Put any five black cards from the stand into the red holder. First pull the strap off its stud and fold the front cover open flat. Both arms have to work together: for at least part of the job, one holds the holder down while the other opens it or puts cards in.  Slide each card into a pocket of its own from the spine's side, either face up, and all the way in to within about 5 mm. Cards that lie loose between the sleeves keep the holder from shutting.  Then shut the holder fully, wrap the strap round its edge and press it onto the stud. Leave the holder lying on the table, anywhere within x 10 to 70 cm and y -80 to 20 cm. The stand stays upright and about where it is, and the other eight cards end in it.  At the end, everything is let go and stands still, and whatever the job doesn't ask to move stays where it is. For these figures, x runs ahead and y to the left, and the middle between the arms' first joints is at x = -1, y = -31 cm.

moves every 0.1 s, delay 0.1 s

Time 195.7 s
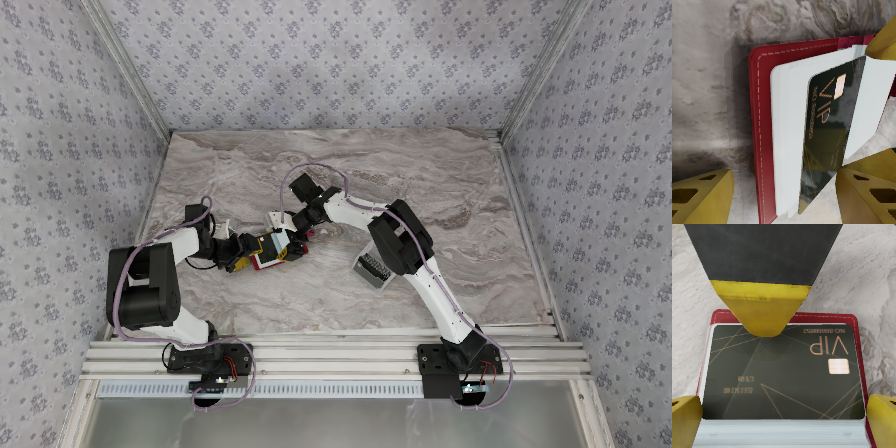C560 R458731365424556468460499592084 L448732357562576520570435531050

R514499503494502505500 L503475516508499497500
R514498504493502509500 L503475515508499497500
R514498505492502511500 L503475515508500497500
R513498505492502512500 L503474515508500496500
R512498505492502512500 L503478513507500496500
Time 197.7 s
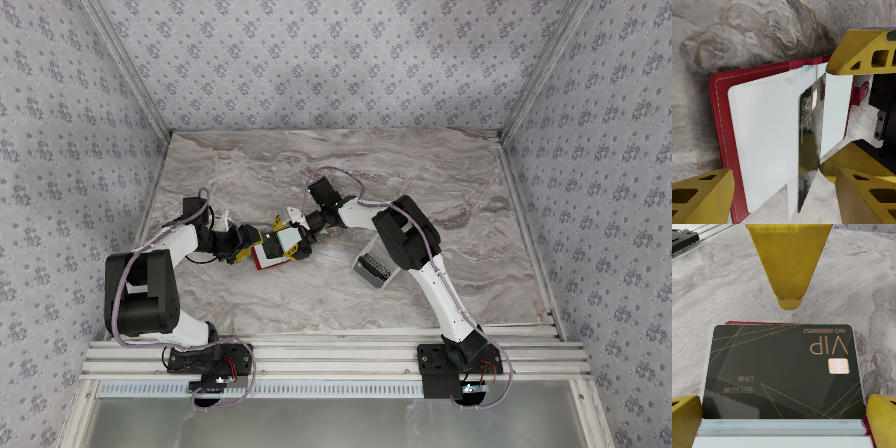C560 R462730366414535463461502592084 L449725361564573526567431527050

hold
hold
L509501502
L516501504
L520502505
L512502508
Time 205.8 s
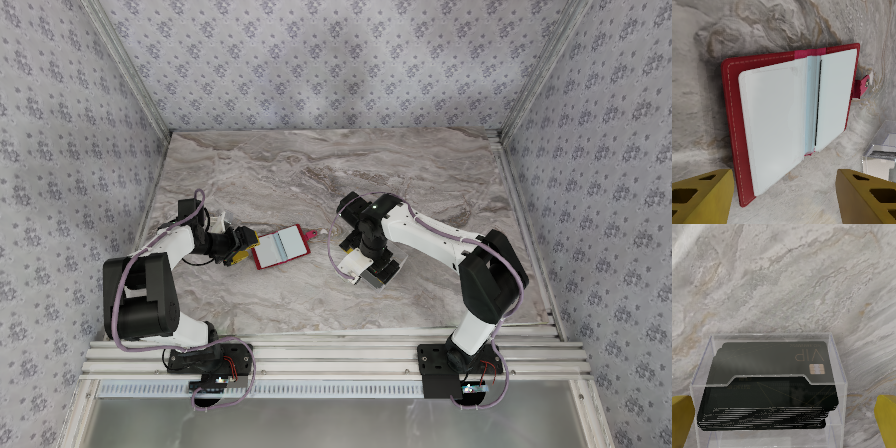C560 R522718343495600497427498568092 L447724360564572526567431527050

R501501498
hold
hold
hold
hold
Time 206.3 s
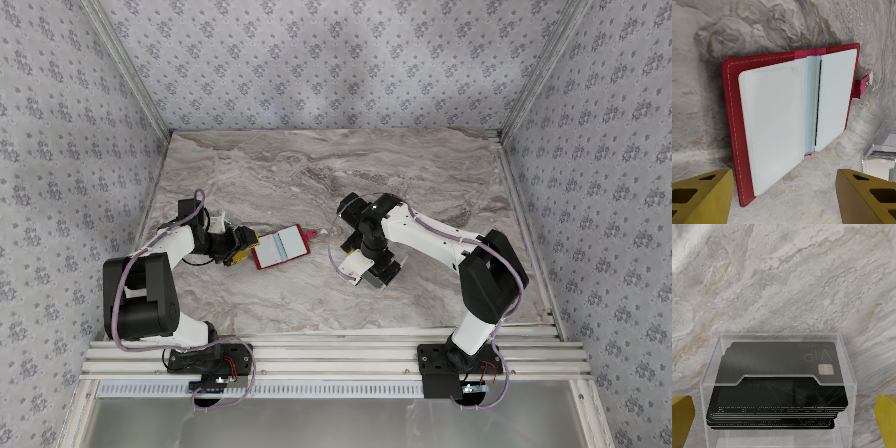C560 R523718343496600496427500568092 L447724360564572526567431527050

hold
R501502502 L502506501500500500495
R502503503499500501500 L503510501500500500495
R503503504 L504513502500500500495
R503504504 L504513505500500500495
R504504504 L503512507501500501495
R504506504 L503509507501500501495
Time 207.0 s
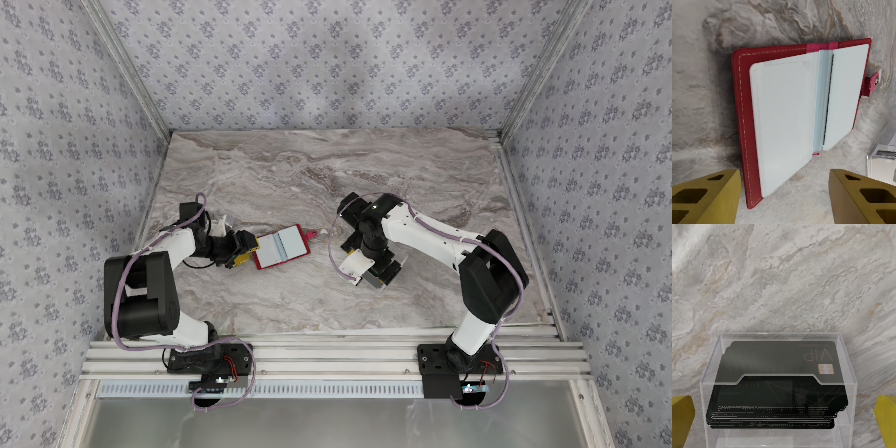C560 R524718343496600496426500568092 L447727359564573525567431528041

R504507504 L502506506501500501495
R503508504 L501505506501500501495
R502508506 L501506505500500501495
R501508506 L501506504500500501495
R500509507 L501505504500500501495
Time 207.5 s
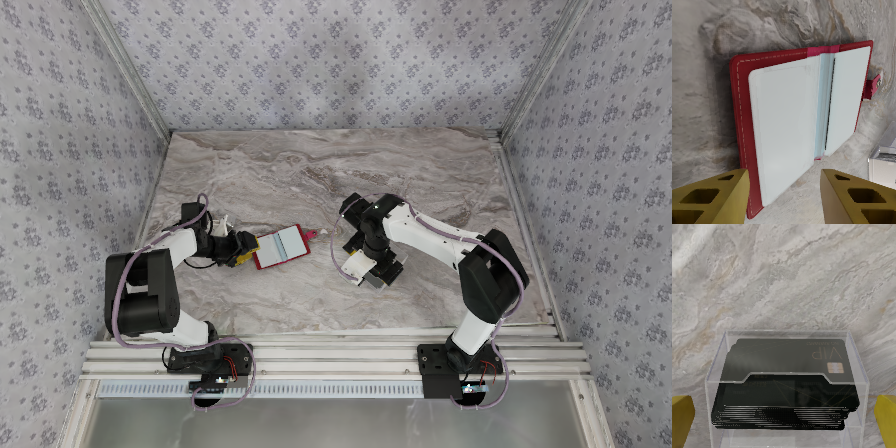C560 R525719343497600495426501568092 L448728359564572525567431527032

R499508507 L500502503500499501495
R499507507 L499501502500499501495
R498506507 L499501501500499501495
R499506506
R498506506
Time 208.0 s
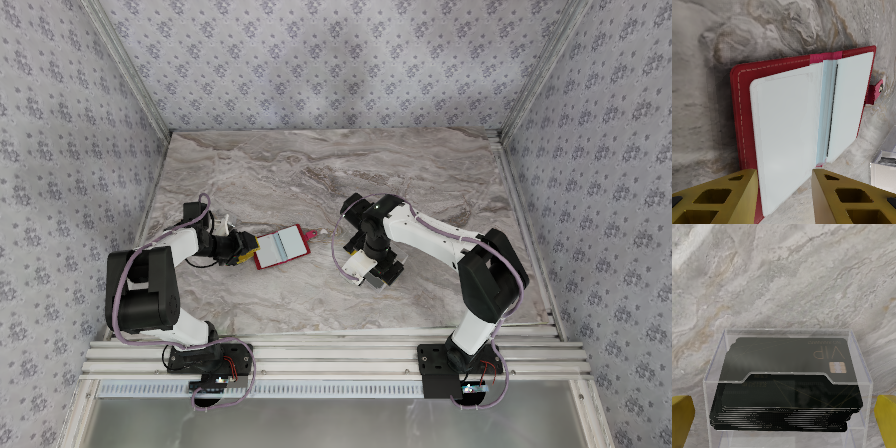C560 R525720343497600495426501568092 L448729360563573526567431528025

R498505506
R498504505
R498502503
R499501501
hold
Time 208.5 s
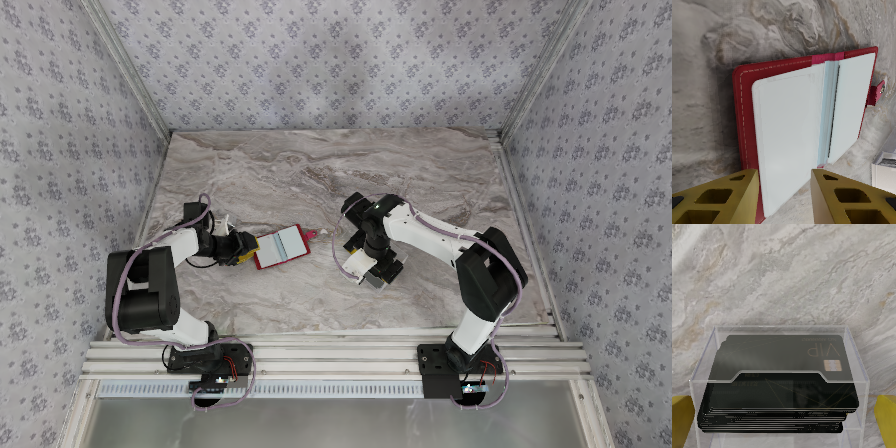C560 R525721345496600496426500568092 L448729360563573526567432528024

hold
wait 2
R499501499498501501500 L501502500
R500502500 L501504500
R500503500 L500507500
R500503500 L499508501
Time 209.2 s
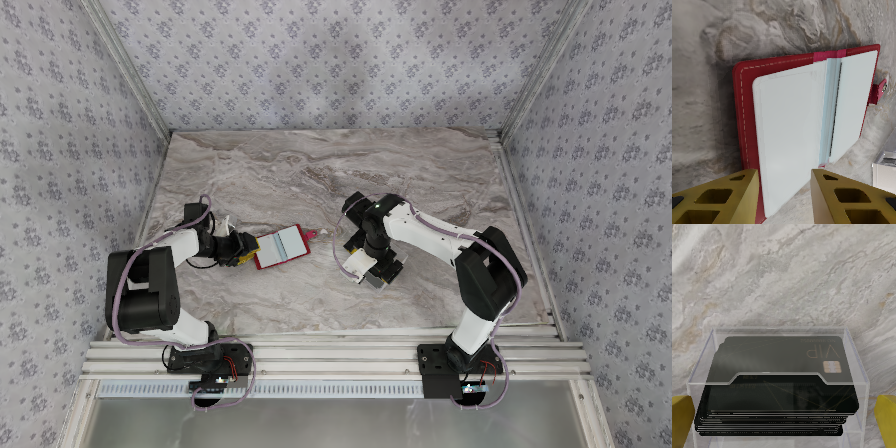C560 R525722345495600495427500568092 L448730360563573526568432528024

R500503500 L499509501
R500503500 L498509502
R500502501 L498507502
R499502501 L498507503
R500502501 L498508502
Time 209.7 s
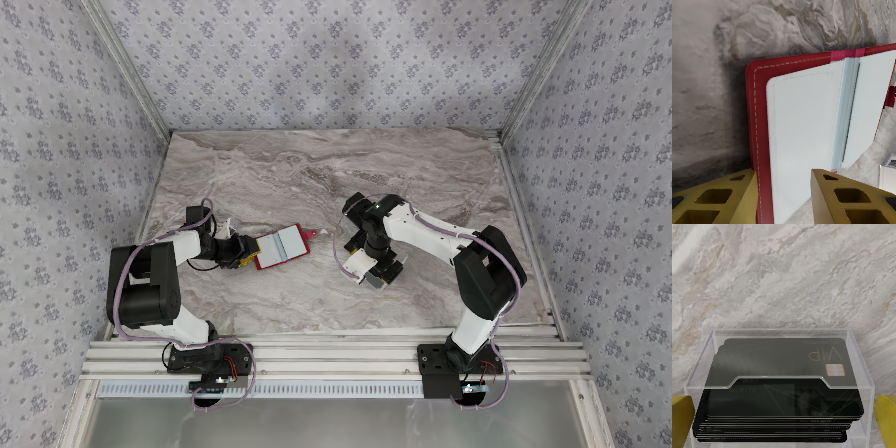C560 R525723345495600494427500568092 L448733359563573525567432528024

R500503501 L499509502
R500503500 L499510502
R500502501 L499509502
L498509501
L498509500
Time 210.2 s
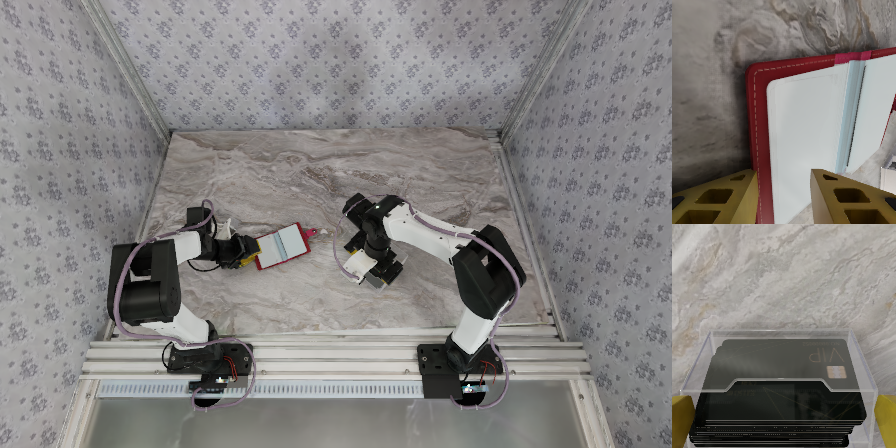C560 R525724345495600494427500568092 L448733360564572526567431527024

L497509500
L497509499
L497509499
L497509499
L497509499
L497509499
L497509499
L497509499
L497509499
L497509499
L497509499
L497509499
L497509499
L497509499
L497509499
L497509499
L497509499
L497509499
L497509499
L497509499
L497509499
L497509499
L497509499
L497509499
L497509499
L497509499
L497509499
L497509499
L497509499
L497509499
L497509499
L497509499
L497509499
L497509499
L497509499
L497509499
L497509499
L497509499
L497509499
L497509499
L497509499
L497509499
L497509499
L497509499
L497509499
L497509499
L497509499
L497509499
L497509499
L497509499
R499500500 L497509499
L497509499
L497509499
L497509499
L497509499
L497509499
L497509499
L496509499
L496509499
L497509499
L497509499
L496509499
L497509499
L497509499
L497509499
L496509499
L496509499
L497509499
R499500500 L497509499
L497509499
L497509499
L497509499
L496509499
L496509499
L497509499
L497509499
L497509499
L496509499
L496509499
L496509498
L497509499
L497509498
L496509499
L496509499
R499499500 L496509499
L496509499
L496509499
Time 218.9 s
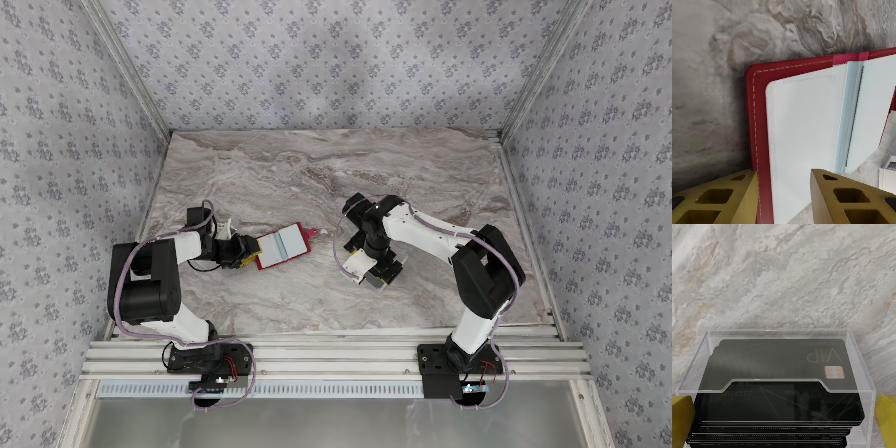C560 R525724345495600494427500568092 L449733360565571527566430527024

L496509498
L497509498
L497509499
L496509499
L496509498
L496509498
L496509498
L497509498
L497509498
L497509498
L496509498
L496509498
R500500500500500500495 L497508498
R500500500500500500495 L497508498
R500500500500500500495 L497509498
R500500500500500500495 L496509498
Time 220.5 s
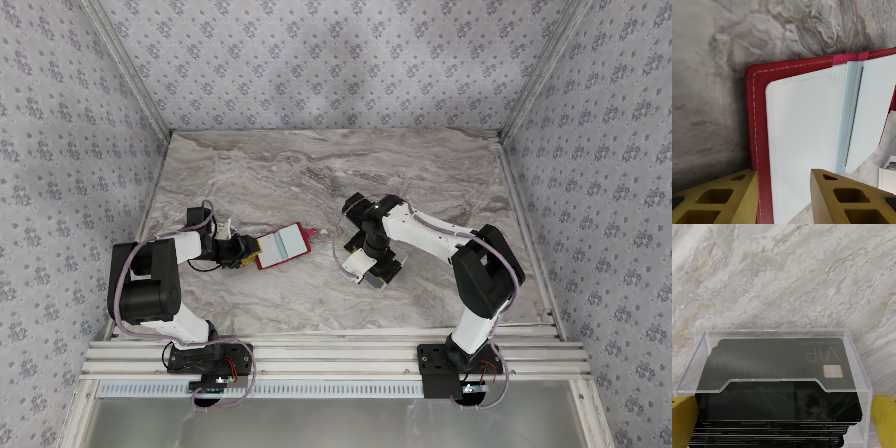C560 R525724345495600495427500568088 L449733360565571527566430527024

R500500500500500500495 L496509498
R500500500500500500495 L496509498
L497509498
L497509498
R500500500500500500508 L497509498
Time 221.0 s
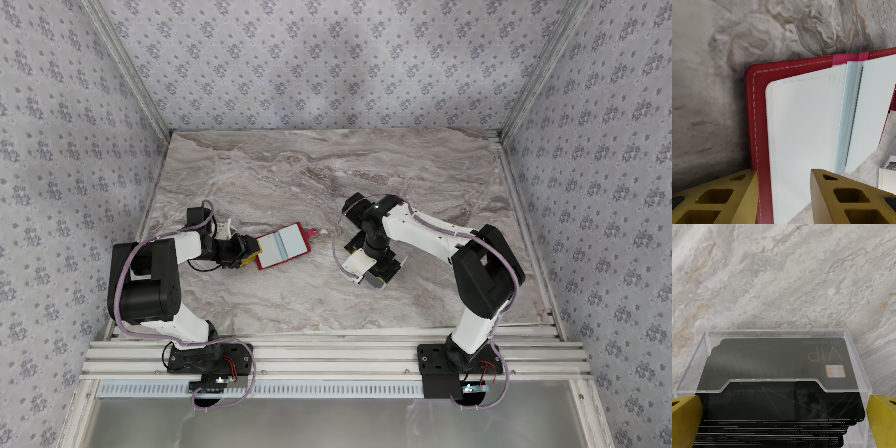C560 R525724345495600495427500569084 L449733360565571527566430527024

L496509498
L496509498
L496509498
L497509498
L497509498
L497509498
L496509498
L496508498
R501498500 L496508498
R501496501 L497509498
R503493501 L497509498
R505490502 L496509498
R507487502 L496509498
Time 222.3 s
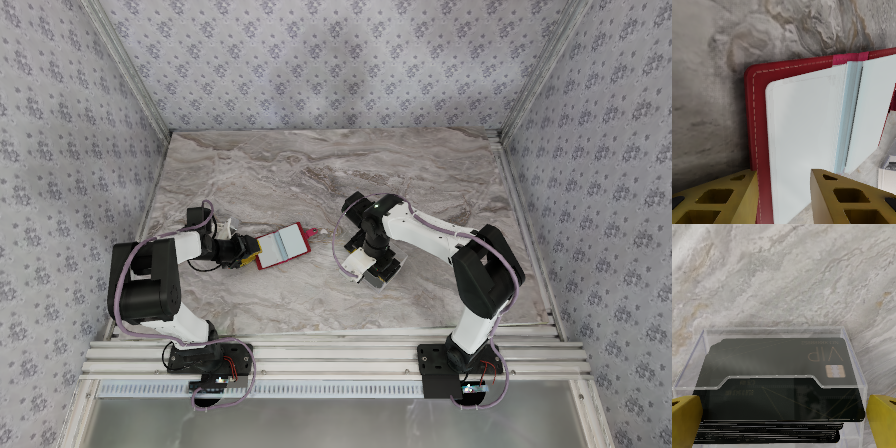C560 R525723346494600495427499568084 L449733360565571527566430526024

R508483503 L496509498
R508486502 L497509498
R508490501 L497509498
R507494499 L496509498
R506494499 L496509498
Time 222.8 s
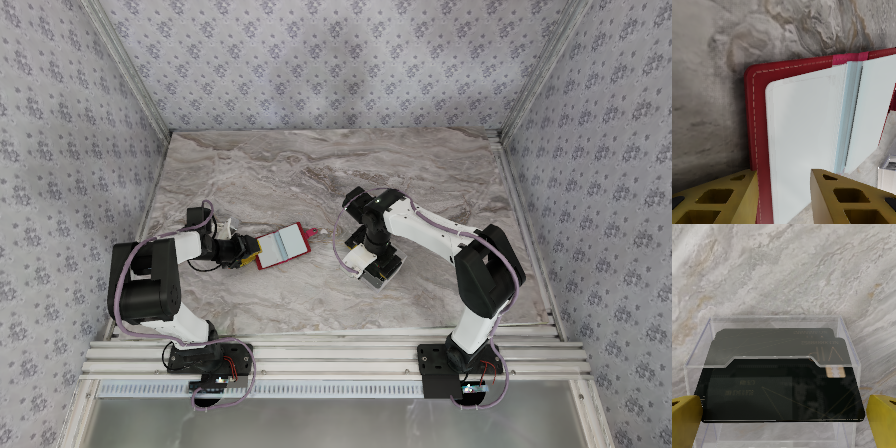C560 R525720346495600494428500569084 L449733360565571527566430526024

R505494500 L496509498
R505494500 L496509498
R504495500 L496509498
R502495500 L496509498
R501495500 L496509498
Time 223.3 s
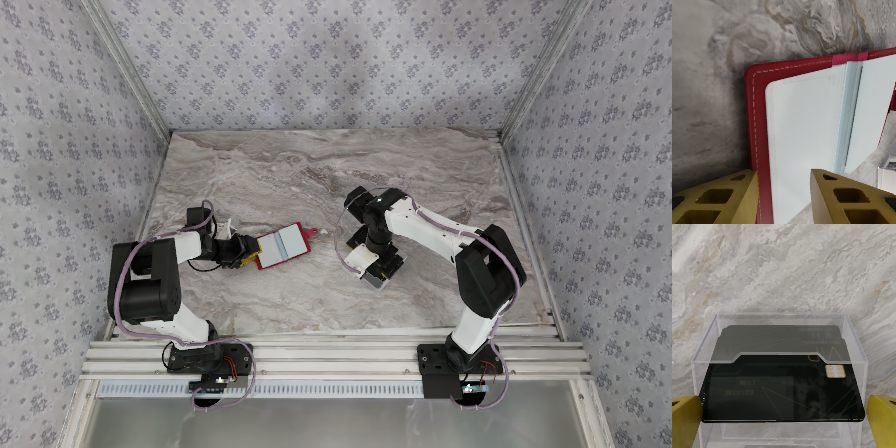C560 R526719346495600494427501568084 L449733360565571527566430526024

R501498500 L496508498
L497508498
L497508498
L496509498
L496509498
R498504499 L496509498
R497507498 L496509498
R497507498 L496509498
R497510497 L496509498
R496513497 L496509498
R496513497 L496509498
R495514496 L496509498
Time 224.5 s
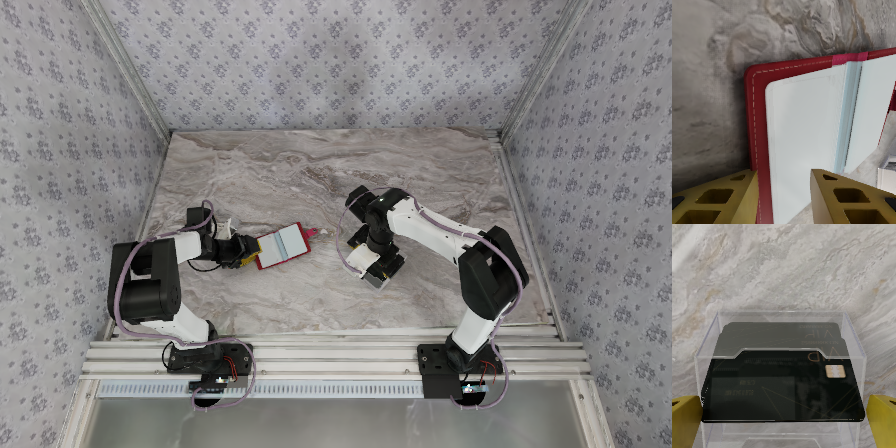C560 R526719346495600495427500568084 L449733360565571527566430526024

R495514496 L496509498
R495515496 L496509498
R495514497 L496509498
R496514497 L496509498
R496514497 L496508498
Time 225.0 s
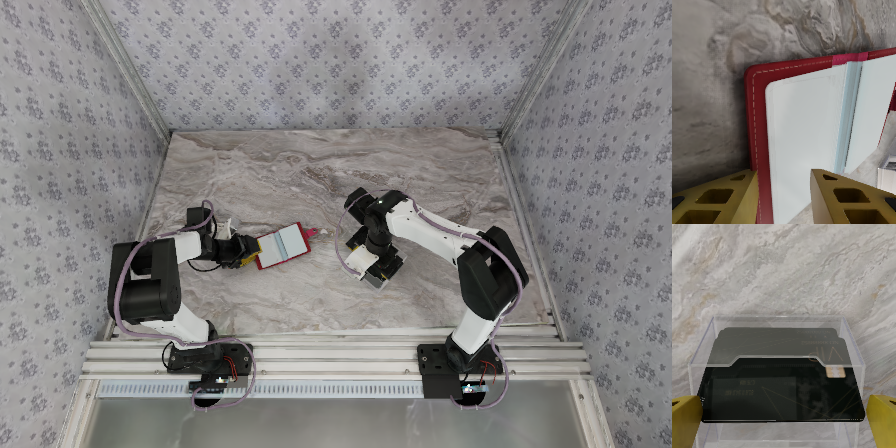C560 R526720346494600495426499568084 L449733360565571527566430526024

R497514496 L496508498
R497513496 L496508498
R498513496 L496509498
R498513496 L496509498
R498512497 L496508498
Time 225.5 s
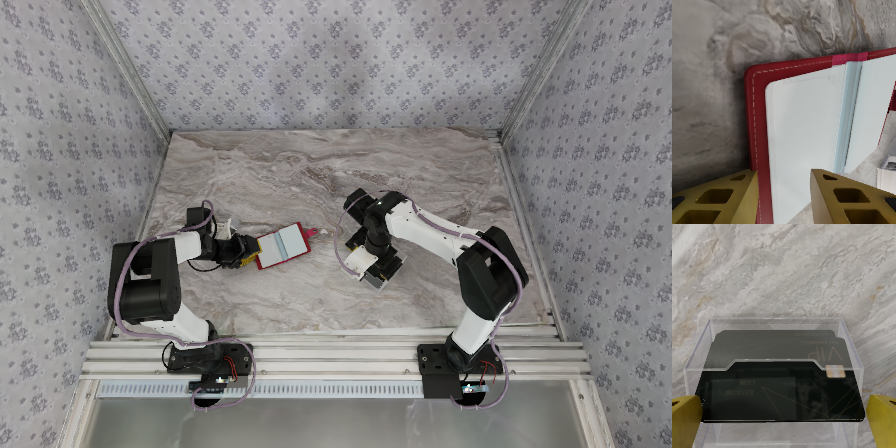C560 R525721346494600496427498568084 L449733360565571527566429526024

R498509499 L496508498
R499506500 L496509498
R500504500 L496509498
R501502500 L496508498
L496508498
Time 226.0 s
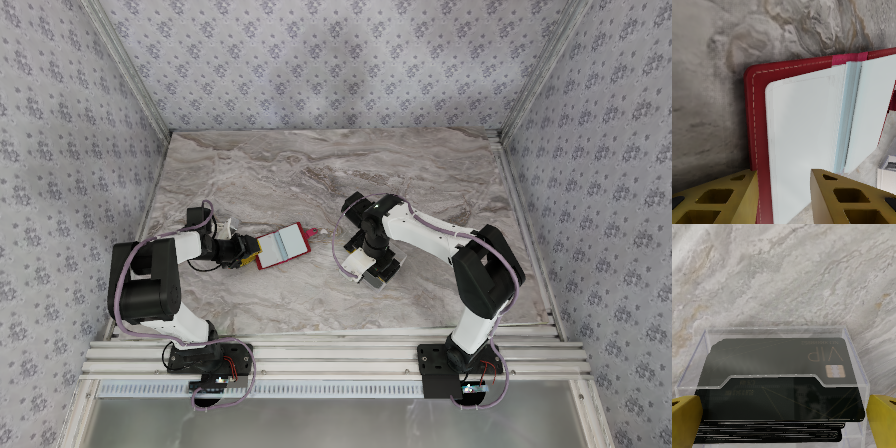C560 R524723345494600495427499569084 L449733360565571527566429526024

L496508498
L496508498
L496508498
R501500499500499499514 L496508498
R501500499500499499509 L496508498
R501500499500499499506 L496508498
L496508498
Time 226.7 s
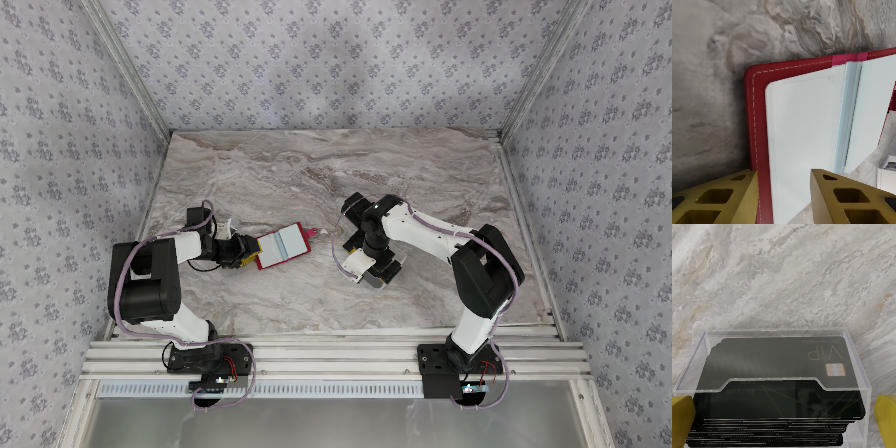C560 R524724345494600495427500569092 L449733360565571527566429526024

L496508498
L496508498
L496508498
L496508498
L496508498
L496508498
L496508498
L496508498
L496508498
L496508498
L496508498
L496508498
L496508498
L496508498
L496508498
L496508498
R500500501 L496508498
L496508498
R499501501 L496508498
L496508498
L496508498498500502500
L496508498
L496508498498500502500
L497509497498500503500
L497509497498500503500
L496509498498500503500
L496509498498500503500
L496508498498500503500
L496508498498500503500
L496508498498500503500
L496508498498500502500
L497508498498500502500
L497508498498500503500
R499500501500500501495 L497509497498500503500
R499500501500500501495 L496509498498500503500
R500500501500500500495 L496508498498500503500
R500500501500500500495 L496508498498500503500
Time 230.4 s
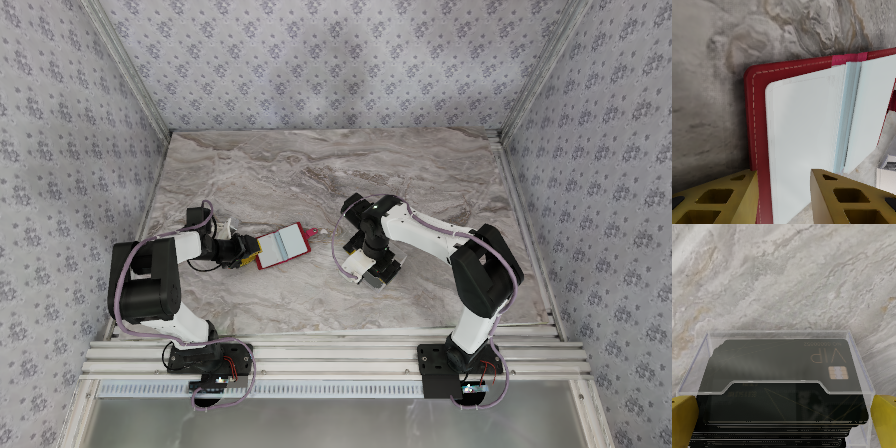C560 R524724345495600494427500568087 L449733361566571527565429526024

R500500501500500500495 L496508498498500503500
R500500500500500500495 L496508498498500503500
L496508497498500503500
L496508498498500502500
R500500500500500500508 L497508498498500502500
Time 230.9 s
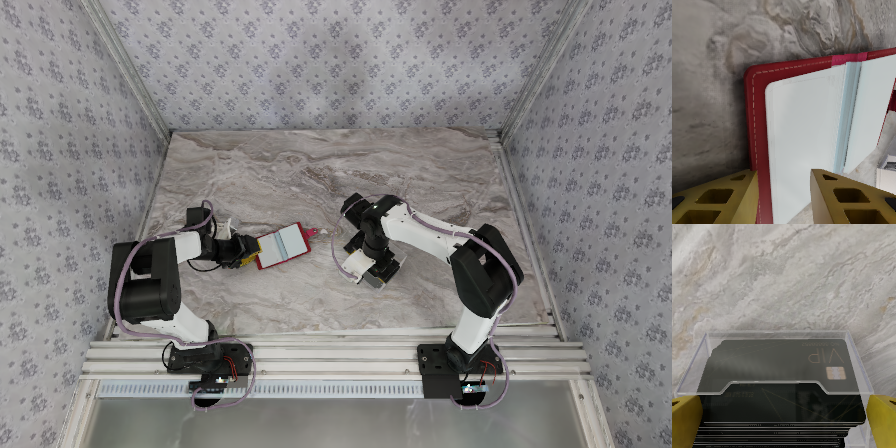C560 R524724345495600494427500568084 L449733361566571527565429526024

L497508497498500503500
L497509497498500503500
L496509498498500503500
L496508497498500503500
L496508497498500503500
L496508497498500503500
L496508497498500503500
L496508497498500503500
R501498500 L496508497498500503500
R501497501 L496508497498500503500
R503493501 L496508497498500503500
R504490502 L496508497498500503500
R505485503 L496508497498500503500
R507480504 L496508497498500503500
R506481504 L497508497498500503500
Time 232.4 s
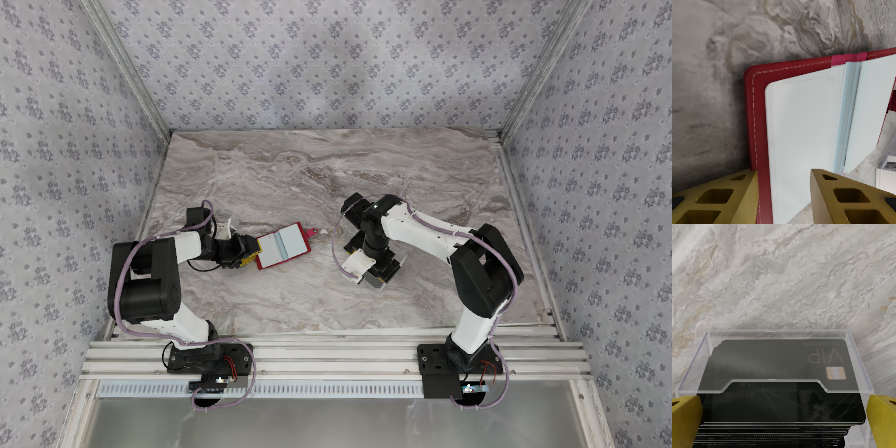C560 R525723345495600494426501568084 L449733361566570527565429526024

R505484503 L496508497498500503500
R504487500 L496508497498500503500
R503488501 L496508497498500503500
R502488501 L496508498498500503500
R502488502 L496508497498500503500
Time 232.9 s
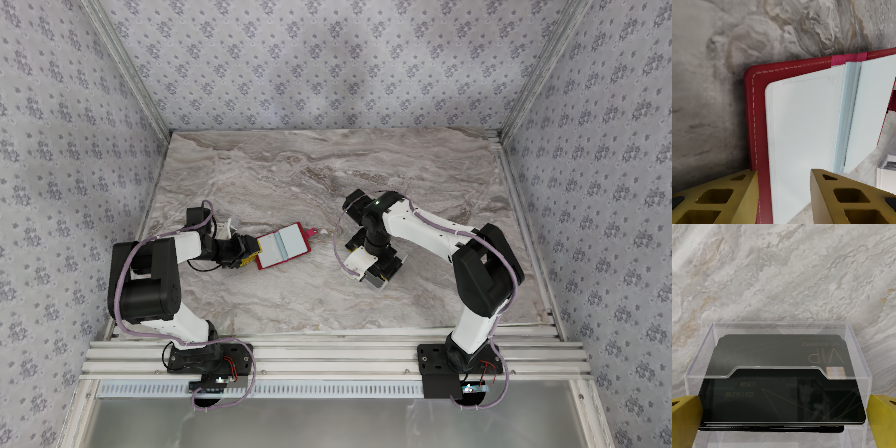C560 R526722346496600493426502567084 L449733361566570527565429526024

R501490501 L496508497498500503500
R501492500 L497508497498500503500
R501494500 L496508497498500503500
R500495501 L496508497498500503500
R499497501 L496508497498500503500
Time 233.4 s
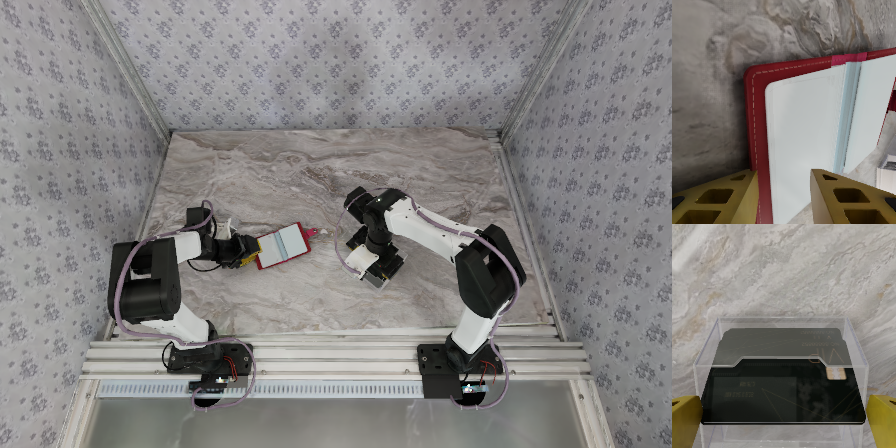C560 R526720346496600493426501568084 L449733361566570527565429526024

L496508497498500503500
L496508497498500503500
L496508498498500503500
R498504499 L496508497498500503500
R497507498 L496508497498500503500
R497507498 L496508497498500503500
R497510497 L496508497498500503500
R496512497 L496508497498500503500
R496513497 L496508497498500503500
R496514496 L496508497498500503500
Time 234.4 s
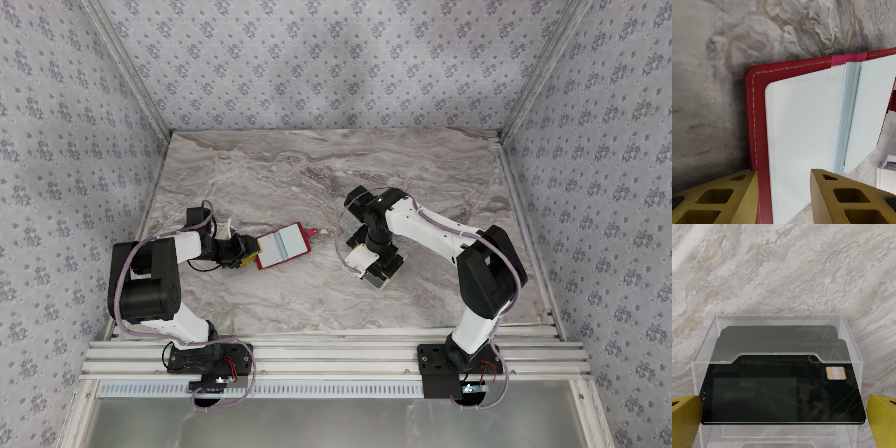C560 R526719346495600494426500568084 L449733361566570527565429526024

R496515496 L496508497498500503500
R496515496 L496508497498500503500
R496515495 L496508497498500503500
R496515495 L496508497498500503500
R497515495 L496508497498500503500
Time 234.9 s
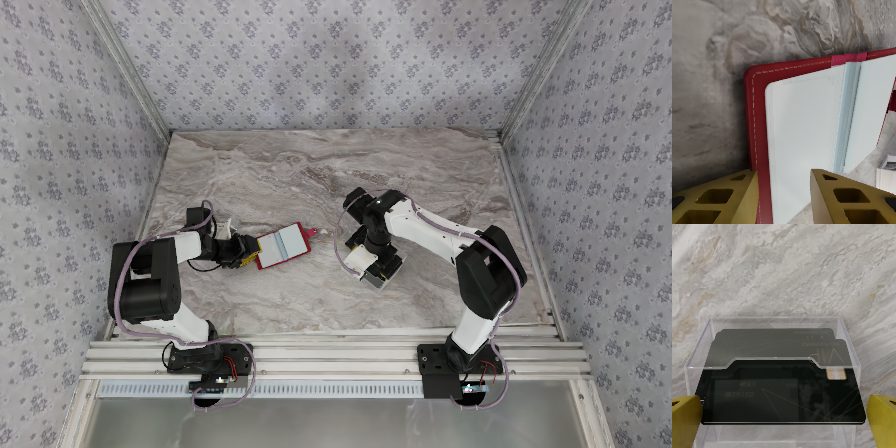C560 R525720346495600495426499567084 L449733361566570527565429526024

R497514496 L497508497498500503500
R498514496 L496508497498500503500
R498514496 L496508497498500503500
R498513496 L496508497498500503500
R498511497 L496508497498500503500
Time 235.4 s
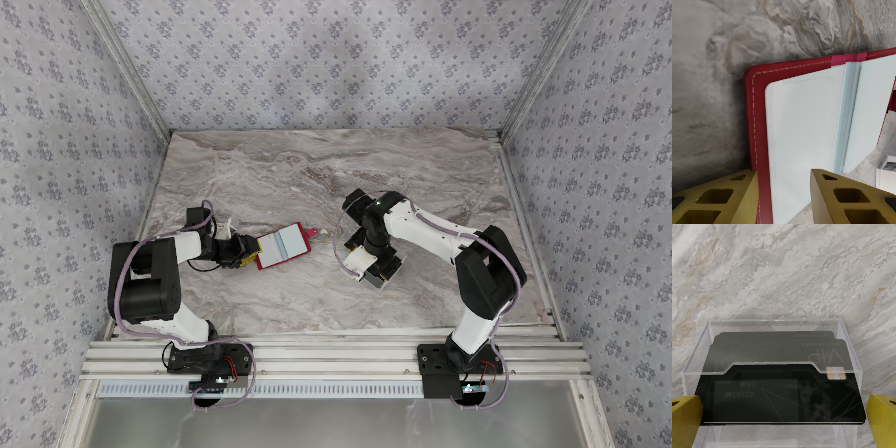C560 R525722346495600496426499567084 L449733361566570527565429526024

R499509498 L496508497498500503500
R499507498 L496508497498500503500
R500505498 L496508497498500503500
R500502499 L496508497498500503500
L496508497498500503500
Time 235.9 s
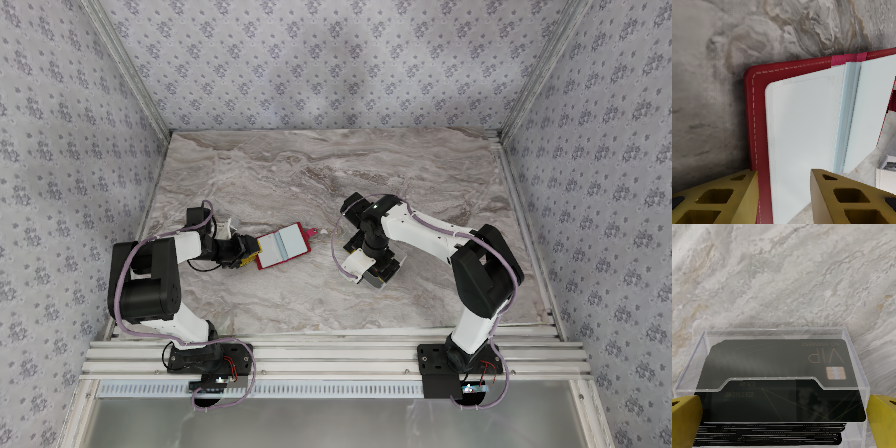C560 R524724345495600495427500568084 L449733361566570527565429526024

L497508497498500503500
L497508497498500503500
L496508497498500503500
R501501499500500500514 L496508497498500503500
R501501499500500500509 L496508497498500503500
R501500500500500500506 L497508497498500503500
L497508497498500503500
